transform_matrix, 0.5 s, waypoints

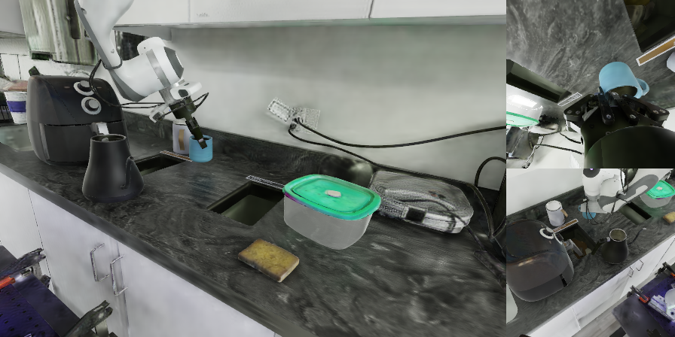R 674 12 100, 34 -32 -89, 68 74 0, 12. Camera 6 -535 336, 83 43 -35, 48 -87 8
matrix: -0.654 0.678 0.336 0.674 0.600 0.735 -0.315 0.012 -0.461 -0.005 -0.887 0.100; gripper: 0.012

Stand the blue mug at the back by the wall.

matrix: -0.448 0.865 0.226 0.759 0.766 0.502 -0.402 0.078 -0.461 -0.007 -0.887 0.082; gripper: 0.000
